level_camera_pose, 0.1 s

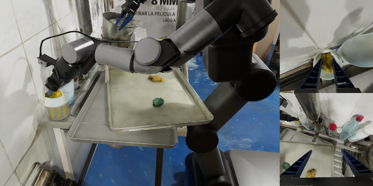R -109 291 1171, -60 78 -16, -26 0 97, 101. L -362 469 793, -62 75 25, 38 0 93, 31. Camera 748, 0 51 86, 100 0 0
R473573543440578484474500597101 L410617448438575525538500593031

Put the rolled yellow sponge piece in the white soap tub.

R473573543440579484474500597101 L410619448438575525538500593017
